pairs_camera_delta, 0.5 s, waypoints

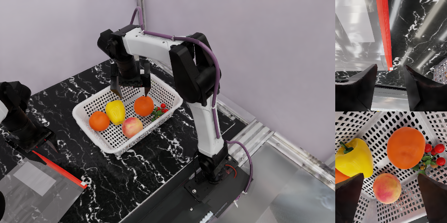R -129 -70 804, 0 36 93, 100 -7 3, 87. L -374 136 673, 1 65 76, 52 -65 55, 45. Camera 698, 0 -64 -77

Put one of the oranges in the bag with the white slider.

R: position x=+1 y=+0 z=-5 rotation rx=-1.4 ry=+0.6 rz=+0.8 grip=+1 | L: position x=-4 y=+8 z=-1 rotation rx=-2.3 ry=-1.8 rz=+1.0
